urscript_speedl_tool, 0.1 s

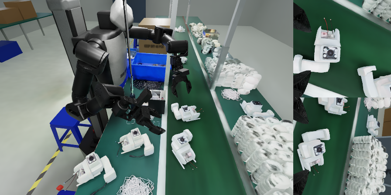R 92 574 495, 80 59 11, 15 -2 -99, 92. L 261 627 810, 28 91 -30, -94 20 -27, 80. Camera 819, 0 62 78, 100 0 0

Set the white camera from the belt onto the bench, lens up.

speedl(in_tool([0.000, 0.000, 0.000, 0.00, 0.00, 0.00]), a=5) # right
rq_move(0) # right
speedl(in_tool([0.011, 0.004, 0.025, -0.01, 0.03, 0.09]), a=5) # left
rq_move(33) # left
